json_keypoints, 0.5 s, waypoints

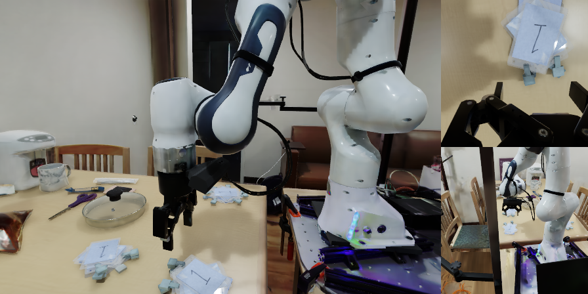R 421 178 98, -1 0 -100, 16 99 0, 88. Camera 257 609 417, 16 -96 -23, -99 -16 1
{"arm": {"points": [421.4, 178.7, 218.1, 411.9, 124.9, 98.3, 429.2, 231.7, 97.8]}}

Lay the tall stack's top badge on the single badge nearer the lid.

{"arm": {"points": [434.0, 179.9, 157.0, 443.9, 148.5, 38.5, 440.6, 201.6, 36.2]}}
